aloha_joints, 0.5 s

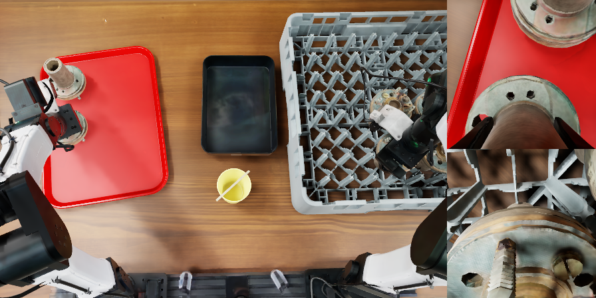R joints -23 98 69 -61 4 -64, 276 -371 99, -2 -5 -100, 67 -74 2, 94. L joints 24 103 59 -18 0 0, 384 404 69, 45 18 -87, 38 -92 1, 46. Camera 42 30 909, 30 -1 -95, -3 -100 0
[0.417, 1.790, 1.030, -0.316, 0.002, -0.004, 0.48, -0.393, 1.706, 1.202, -1.056, 0.065, -1.123, 0.99]

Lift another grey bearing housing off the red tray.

[0.409, 1.634, 1.049, -0.472, 0.063, -0.033, 0.00, -0.388, 1.435, 1.205, -1.049, 0.047, -1.117, 1.00]
